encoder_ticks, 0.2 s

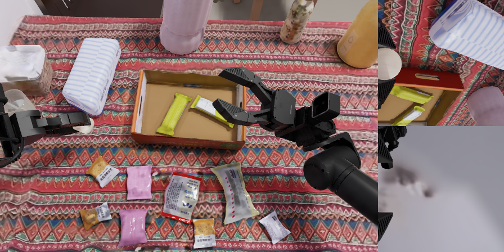R joints -45 -49 72 -82 -83 -40 55, 508 -69 299, 19 91 37, 98 -21 1, 70. L joints -19 63 -9 -95 134 58 35, 495 268 141, 42 -56 -71, 10 -76 65, 42. Camera 151 5 877, 42 -1 -91, 0 -100 1
1534,1489,2869,1117,1109,1590,2676,70,1833,2760,1941,969,3577,2709,2450,42

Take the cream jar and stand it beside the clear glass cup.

1534,1489,2869,1117,1109,1590,2676,71,1840,2784,1939,933,3533,2685,2496,0
